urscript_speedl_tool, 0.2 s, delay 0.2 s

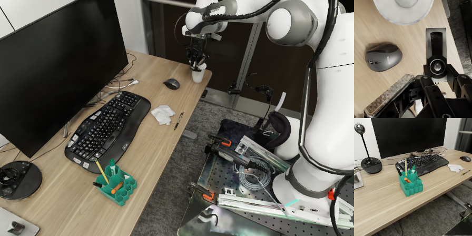R 90 662 911, -11 99 -10, 69 0 -73, 28. Camera 831, 0 77 64, 100 0 0

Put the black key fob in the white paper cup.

speedl(in_tool([0.078, -0.057, -0.047, 0.19, -0.42, 0.52]), a=5)
rq_move(255)
